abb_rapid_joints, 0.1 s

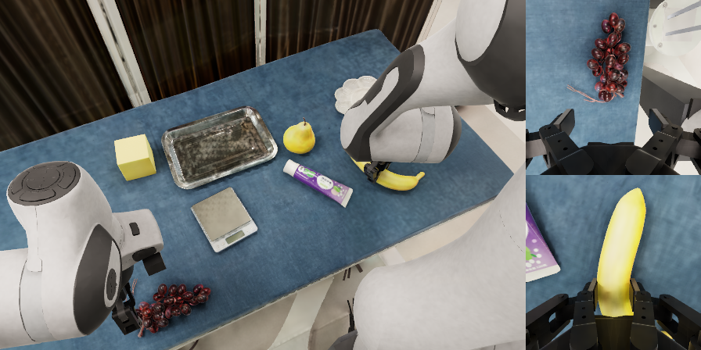R joints -30 9 3 -157 -2 166 -94, 351 -429 26, 0 0 -100, 39 -92 0, 33. L joints -9 -30 -19 -173 -13 137 27, 250 145 127, -9 6 -99, -99 -7 9, 85. Camera 3 0 802, 48 -20 -85, -39 -92 0
T_ROB_R: MoveAbsJ [-30.4,9.2,2.7,-156.5,-1.7,165.6,-93.8], vmax, fine, tool0;
T_ROB_R: g_MoveTo 33.4;
T_ROB_L: MoveAbsJ [-8.6,-30.4,-18.5,-172.8,-12.7,136.8,26.9], vmax, fine, tool0;
T_ROB_L: g_MoveTo 84.8;

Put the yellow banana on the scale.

T_ROB_R: MoveAbsJ [-30.4,4.0,3.4,-157.4,-0.7,161.3,-94.1], vmax, fine, tool0;
T_ROB_R: g_MoveTo 0.0;
T_ROB_L: g_MoveTo 85.0;
